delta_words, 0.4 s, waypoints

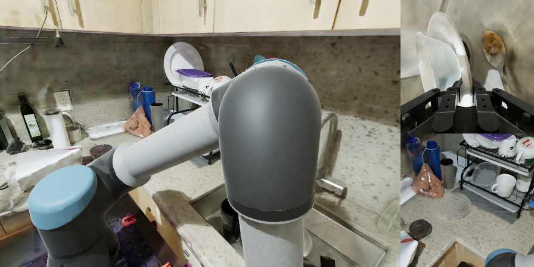R 306 648 428, 9 65 76, -8 76 -64, 11. Camera 700, 1 42 91, 100 -3 0

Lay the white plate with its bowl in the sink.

R down 5 away 1 tipnear 1 close 11
